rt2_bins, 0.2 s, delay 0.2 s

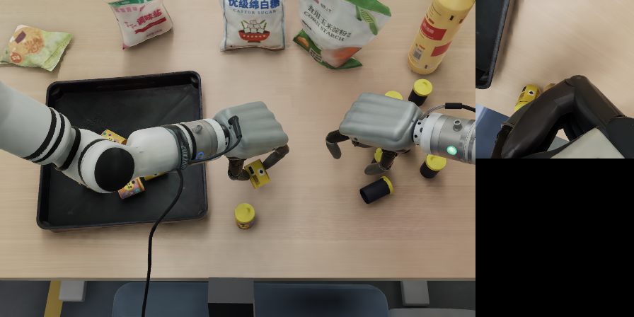R 340 -172 72, -35 26 -90, 47 88 7, 43, tips -21 90 126, -35 126 145, -32 75 86, -48 77 74, -62 75 62. L 325 -16 71, -28 -7 -96, 50 -86 -9, 26, tips 2 95 119, 20 121 143, 21 76 82, 37 80 72, 54 79 61. Camera 6 -17 867, 39 3 -92, 2 -100 -3

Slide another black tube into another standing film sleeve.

0 132 122 128 129 129 126 133 128 128 128 128 128 128 128 128 128 128 128 128 128 128 128 123 117 126 130 119 105 195 128 128 128 128 128 128 128 128 128 128 128 128 128 128 128
